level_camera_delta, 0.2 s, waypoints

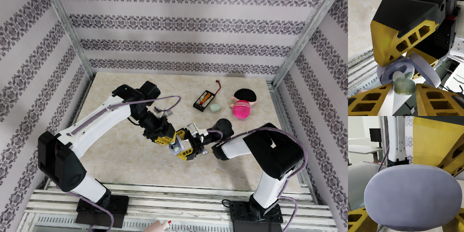R 12 640 303, -93 -3 -36, -36 -2 93, 58. L -11 603 311, 66 68 -32, 71 -71 -5, 20. Camera 837, 0 82 57, 100 -1 0

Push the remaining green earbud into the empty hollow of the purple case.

R500500500500500500493 L498508498500499503497
